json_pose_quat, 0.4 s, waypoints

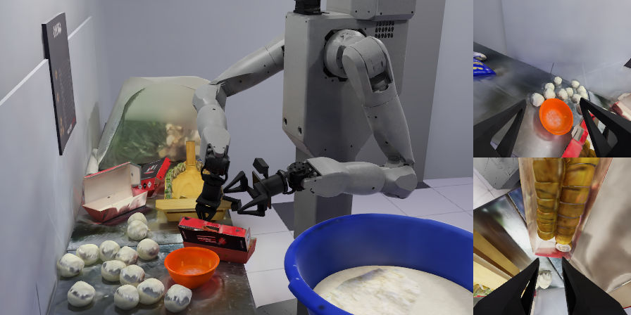R 509 137 105, 18 -10 -98, 54 84 1, 38. L 492 372 278, 98 6 -19, 11 -96 27, 89. Camera 972 1695 919, -32 -88 -34, -94 35 0
{"right": {"position": [0.509, 0.137, 0.105], "rotation": [0.100, 0.280, 0.954, -0.025], "gripper": 0.038}, "left": {"position": [0.492, 0.372, 0.278], "rotation": [0.071, 0.760, 0.131, 0.633], "gripper": 0.089}}

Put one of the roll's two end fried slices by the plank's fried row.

{"right": {"position": [0.497, 0.130, 0.080], "rotation": [0.110, 0.280, 0.953, -0.030], "gripper": 0.039}, "left": {"position": [0.492, 0.371, 0.278]}}
